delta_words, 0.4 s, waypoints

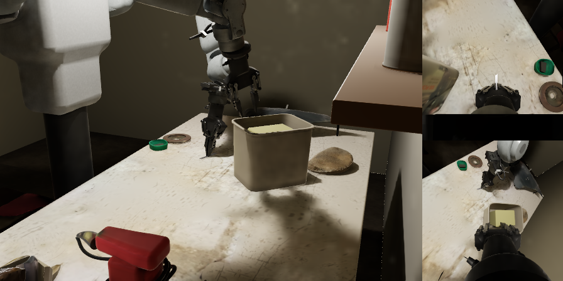R 99 287 1066, 22 93 30, 88 -32 34, 42. L -9 496 1288, -18 96 -19, -71 1 70, 8. Camera 505, 0 33 94, 100 0 0

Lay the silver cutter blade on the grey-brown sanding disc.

R right 0 tipaway 0 open 1 L left 4 up 35 away 5 tipaway 1 close 8
